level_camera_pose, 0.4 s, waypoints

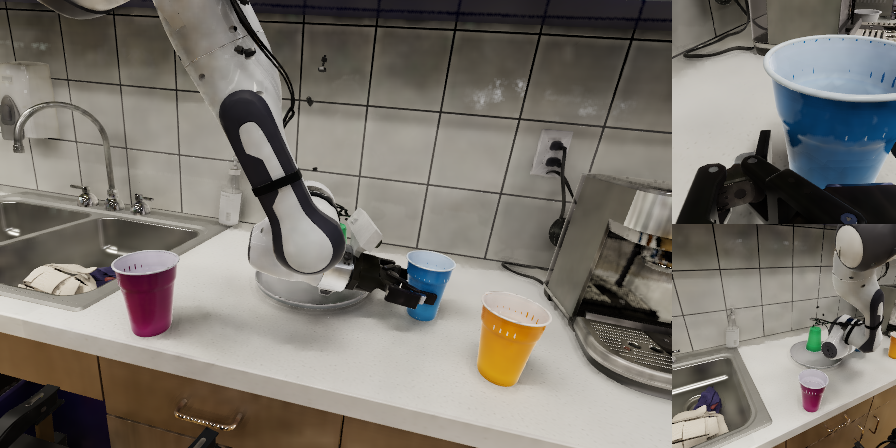R 204 291 581, 96 23 15, 15 0 -99, 87. Camera 476, 3 29 96, 100 -9 0
R551573395596523515515500401087

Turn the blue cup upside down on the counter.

R551573395596523515515500401077
